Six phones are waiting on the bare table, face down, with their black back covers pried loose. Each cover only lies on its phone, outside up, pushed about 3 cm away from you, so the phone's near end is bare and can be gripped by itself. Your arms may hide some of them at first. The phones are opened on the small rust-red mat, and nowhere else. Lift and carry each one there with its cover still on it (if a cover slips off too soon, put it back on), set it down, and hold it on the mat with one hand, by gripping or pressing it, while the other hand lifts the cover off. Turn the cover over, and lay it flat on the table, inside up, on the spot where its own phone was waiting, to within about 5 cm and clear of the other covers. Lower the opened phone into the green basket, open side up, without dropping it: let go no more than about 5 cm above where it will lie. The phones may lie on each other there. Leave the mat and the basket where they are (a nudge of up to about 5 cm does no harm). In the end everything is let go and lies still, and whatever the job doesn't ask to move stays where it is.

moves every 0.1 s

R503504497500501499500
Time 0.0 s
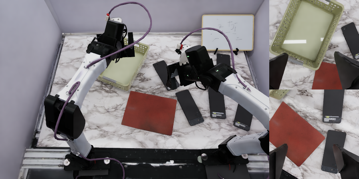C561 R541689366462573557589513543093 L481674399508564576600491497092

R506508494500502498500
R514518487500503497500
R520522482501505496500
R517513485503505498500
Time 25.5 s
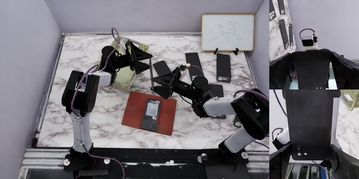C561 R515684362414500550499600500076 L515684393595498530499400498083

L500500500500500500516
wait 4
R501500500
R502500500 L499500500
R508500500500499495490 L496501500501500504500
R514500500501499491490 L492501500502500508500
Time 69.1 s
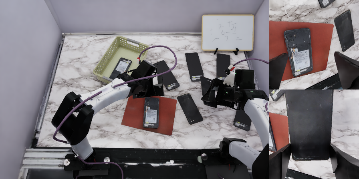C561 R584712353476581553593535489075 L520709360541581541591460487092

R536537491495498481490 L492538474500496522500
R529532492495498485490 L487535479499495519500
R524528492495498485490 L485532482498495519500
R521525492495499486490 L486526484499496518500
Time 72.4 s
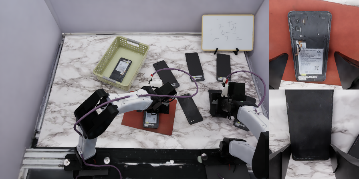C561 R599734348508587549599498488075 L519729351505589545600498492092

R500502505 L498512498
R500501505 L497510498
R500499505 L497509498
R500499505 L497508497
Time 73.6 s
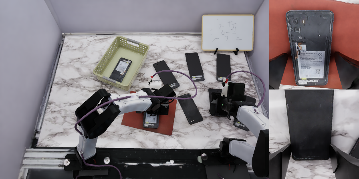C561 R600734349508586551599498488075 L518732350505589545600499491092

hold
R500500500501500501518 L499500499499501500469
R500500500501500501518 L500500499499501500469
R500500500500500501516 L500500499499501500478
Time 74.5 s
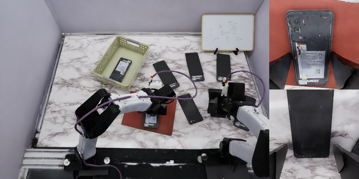C561 R599734349507585552599498488092 L518732350506589545599499490075

R500499498
R500490498 L500493498
R501481498 L500485498
R502468499500501499500 L500466499
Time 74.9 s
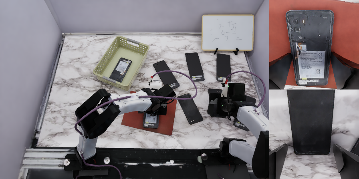C561 R599733348507587550599499489092 L518732350505590544599499489075

R503455504 L500446500
R505459503503503499500 L499433506
R507471497502505499500 L500425514504501496490
R509483491500506499500 L497425518505502495490
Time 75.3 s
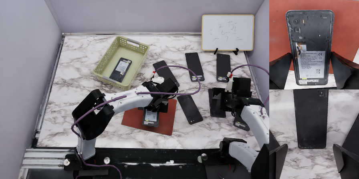C561 R600723349508584553599499487092 L518720349505591541599501486075

R507489492499505499500 L493443516504501496490
R510490494500506499500 L486451522503501498490
R512491496502506499500 L483454526503501498490
R516490495503507499500 L482449533504502497490
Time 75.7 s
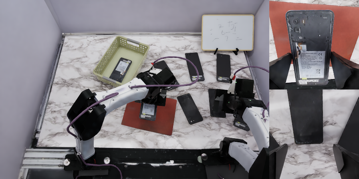C561 R602722347510585552598499483092 L515711354505592540599502483075

R513491497503506499500 L487453530505502496490
R513494494502504498500 L486458533505503496490
R513497492502504499500 L483463534505504496490
R516498489502504499500 L479464541505504496490
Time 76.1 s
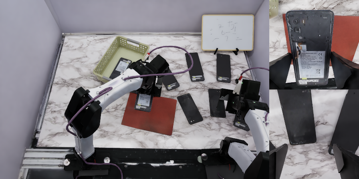C561 R607720346515583554597498476092 L510704362507591540598501480075

R511499490501503499500 L483469536506503496490
R510501489500502499500 L484474537505503497490
R510502489500502500500 L485481537505505497490
R514502486500504500500 L482483544504505497490
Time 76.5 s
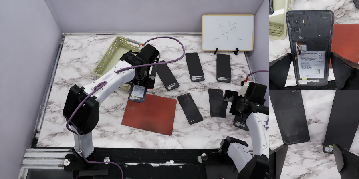C561 R611720343518582555596498471092 L503701371509591540597501476075

R515501486501504500500 L478484550505505497490
R514501487501503499500 L478483553506505496490
R513501487501503500500 L480482551506506496490
R513503487501503500500 L481481551507506496490
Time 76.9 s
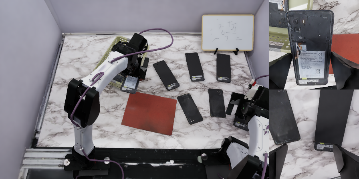C561 R617720340523580555594498465092 L495702384511592538596500472075

R513504487501503500500 L481481552507506496490
R513505488501502500500 L479482550507506497490
R512507489502502499500 L478485549506506497490
R511507492502502499500 L477487546506506498490
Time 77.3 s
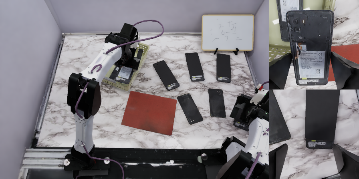C561 R622722335526580554591498459092 L489702398514591539595500467075

R509508494503502499500 L480488542505506498490
R508504499503501498500 L485487533505505498490
R507503501504500498500 L488486528505504497490
R506502502504500498500 L490485523505503497490
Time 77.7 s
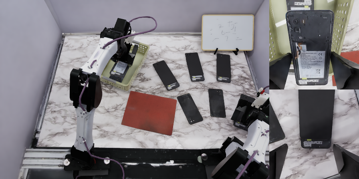C561 R624725333527580553590499457092 L484704406515591538593500462075

R506502502503500498500 L491484523506503497490
R506501502503500498500 L491484523506502497490
R505500502503500498500 L491484520506501497490
R505501502 L492484519506500497490
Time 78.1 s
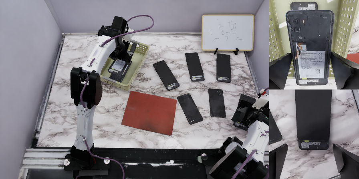C561 R625725333528579554590498456092 L482705409517591538591500459075

R503501502 L493483517506500497490
R503501502 L493483518506499497490
R502501502 L493483519506499497490
R502501502 L494483517506499497490
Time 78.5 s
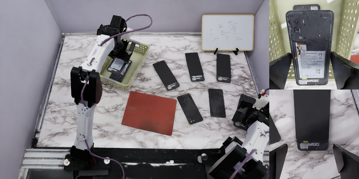C561 R625726333529579555590498455092 L480706412518591538591500458075

R501501502 L495482514505498497490
R501500502 L496482511505498497490
R501500502 L498481510506498497490
R501500502 L498481510506498497490
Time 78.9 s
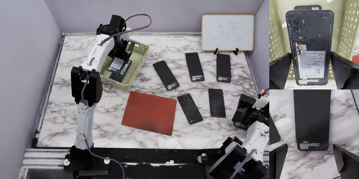C561 R625726333529578555590498456092 L480706412518591537591499458075

L497481510506498497490
L498481510506498498490
L498484508505498498490
L499489505503499499490
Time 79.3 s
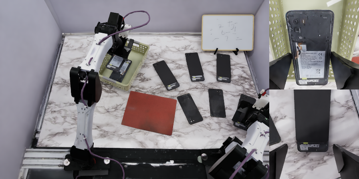C561 R626726333529578556590498456092 L479703415519589541591500458075

L501494501
L501495501
L501497500
hold
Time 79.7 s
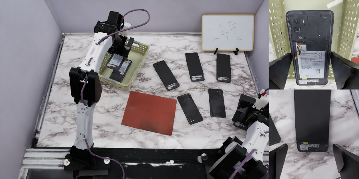C561 R626726333529578556590498456092 L479701415519588542591500458075

L500501498
L500501498
hold
hold
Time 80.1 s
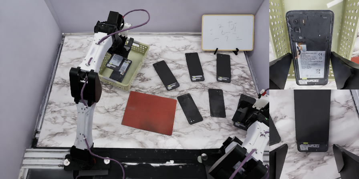C561 R626726333529578556590498456092 L479701415519589542591500459075

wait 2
R501506498 L501509501
R502512496 L501517502
R502518496500501500500 L501532502
R502519499 L501545501
R503512503 L501539501
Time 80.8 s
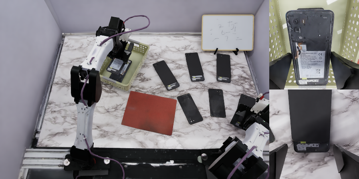C561 R625733331528580554589499455092 L479712414518591538591499459075

R504506505 L502531505504500499490
R505500506503500497500 L503521510507500498490
R504499505502500498500 L503520509507500498490
R503500503 L502516506505500499490
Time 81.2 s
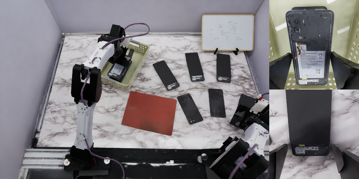C561 R626734332529579554589499455092 L479721414518591538591499459075

R502500503 L502512506505500499490
R501499502 L502510505505500499490
R501499502 L502512503504500499490
R501499502 L501513501
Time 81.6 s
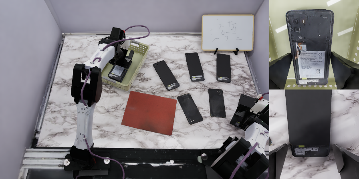C561 R626734332529579554589499455092 L479724415519590540591499459075

R501499502 L501511501
L501508502
L501510500
L501512500
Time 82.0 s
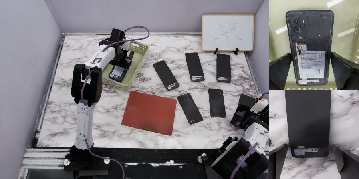C561 R626734332529578555589498455092 L479726415520589542591499459075

L500512499
L500510499
L500509498
L500508498
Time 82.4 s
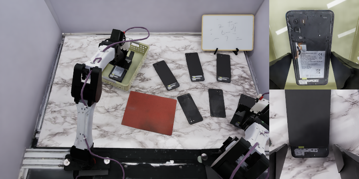C561 R626734332529578555589498455092 L479726416520588542591499459075

L500509497
L500509497
L500507497
L501502500
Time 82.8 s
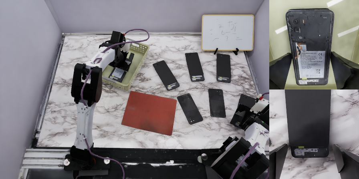C561 R626734332529578555589498455092 L479729415519589541591499459075

L501498502
L501498502
hold
hold
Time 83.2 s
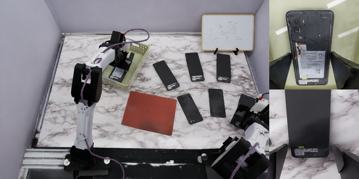C561 R626734332529578555589498455092 L479729415520588542591499459075

hold
hold
R500500500500500500469 L500499499500500501518
R500500500500500500469 L500499499500500501518
R500500500500500500477 L500499499500500501516
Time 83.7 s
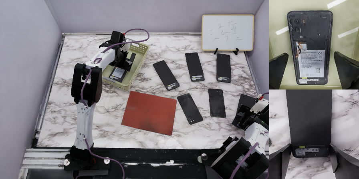C561 R626734332529578555589498455075 L479729415520588543591499459091

R500500499500500500487
R500500499500500500487
R500500500500500500487
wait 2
L499498499
R500493500 L500488499
R500487500 L500477498
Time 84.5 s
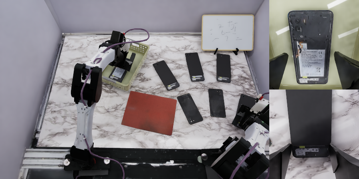C561 R626734332529578555589499455076 L479728415519589542591500459092

R499472500 L501457498
R500456501 L502438501
R498449510 L505431498500499500500
R495448519503499497490 L507434491497498500500
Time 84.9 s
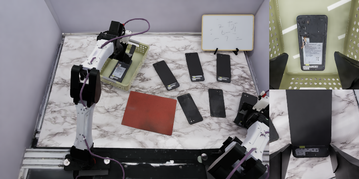C561 R625726332528579554589499455076 L480711417520587545591500459092

R481463525502498498490 L510454480494497501500
R472475527501499499490 L513473473491497502500
R481482520 L508494475490497502500
R482482518503505498490 L508501478491497502500
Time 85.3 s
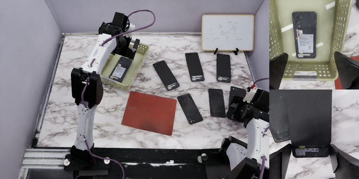C561 R614722338521582554593500464076 L485700412519589542592499460092

R482481520505506497490 L509502482494497501500
R472480523506505496490 L510501483495497501500
R465480525507503497490 L512500483496497501500
R481480520507507497490 L507501486496497501500
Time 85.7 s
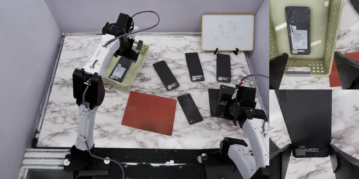C561 R602723341519582554595499469076 L489699408518590541592499462092

R482480519507509497490 L508504484496497502500
R479480519507509497490 L508507483495497502500
R480479519507507497490 L506508484495497502500
R473480519508506498490 L507507484495497502500
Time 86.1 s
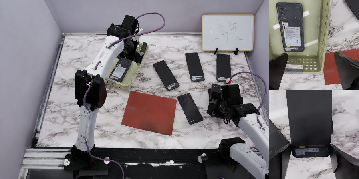C561 R593722343519583553595498470076 L493699404518590539593498462092

R473480519508508498490 L509506483496497502500
R472481518508507497490 L508506483496497502500
R466481517508506499490 L509506482495497502500
R467481516509507499490 L511505482495497502500
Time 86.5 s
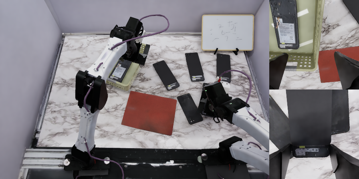C561 R582722344518583552596497471076 L497699400516591538593498464092

R463481515509507499490 L512506481495497502500
R475481514509507499490 L507506485496497502500
R474482513509508499490 L507506485496497502500
R472482511509507499490 L507506484496496502500
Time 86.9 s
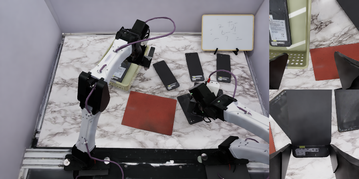C561 R571722345518583553596498471076 L502699396516592537593498464092

R463483509508505498490 L509506482495496502500
R471483509508504498490 L505507485495497503500
R473483508508506499490 L506507484495497503500
R472484506509506498490 L507507483495497503500
